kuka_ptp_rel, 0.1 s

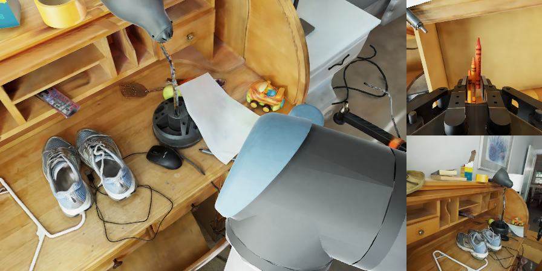R joints -240 -57 113 -149 -86 -52, 409 -413 142, 8 -1 -100, -15 -99 -1, 18. Camera 176 31 1015, 44 -34 -83, -61 -79 0

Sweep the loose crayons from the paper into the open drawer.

PTP_REL {A1 -0.17, A2 2.68, A3 0.11, A4 -2.79, A5 0.02, A6 -0.15}
GRIP(0.0)
